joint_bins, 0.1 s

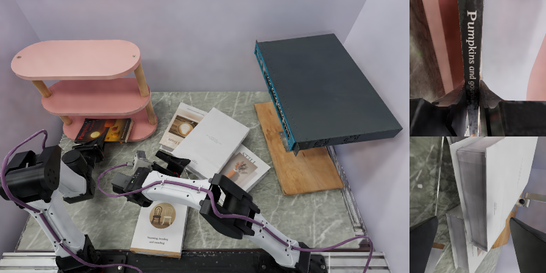R joints 69 137 113 -66 60 14, 288 43 95, 81 -31 -50, 36 -40 84, 87. L joints 14 116 28 74 5 -88, 440 365 64, 96 16 -21, 21 2 98, 13. Camera -89 -44 844, 57 1 -82, 0 -100 -1

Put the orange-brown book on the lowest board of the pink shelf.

128 129 130 126 128 129 253 128 128 128 128 128 128 0
